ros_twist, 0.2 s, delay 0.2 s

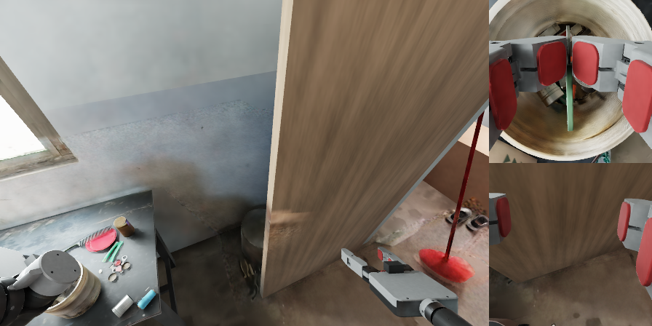R 383 -408 103, 74 0 -67, 1 -100 1, 106. L 296 553 102, 16 -14 -98, -60 -80 2, 6. Base. Camera 78 2 837, 72 0 -70, 0 -100 0

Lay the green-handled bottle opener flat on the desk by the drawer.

right_twist: {linear: {x: 0.002, y: 0.001, z: 0.000}, angular: {x: 0.00, y: 0.00, z: 0.00}}
right_gripper: {position: 0.106}
left_twist: {linear: {x: 0.006, y: -0.032, z: 0.167}, angular: {x: 0.04, y: 0.05, z: -0.07}}
left_gripper: {position: 0.005}
cmd_vel: {linear: {x: 0.000, y: 0.000}, angular: {z: 0.00}}
